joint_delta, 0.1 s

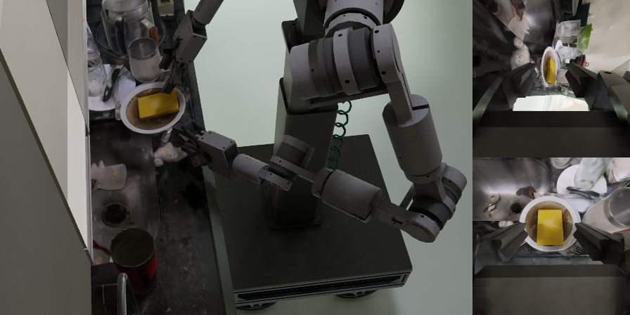R joints 139 -99 -141 -95 8 114 72, 427 -60 296, 48 0 -88, 4 -100 2, 73. L joints 112 94 -62 -105 -22 17 -57, 394 131 281, 55 -73 -41, 24 -33 91, 47. Torso joints 167. Base. Camera 373 1048 1429, -7 -59 -81, -99 12 0

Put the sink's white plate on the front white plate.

R507496507488502520497501 L500500500500500500500502
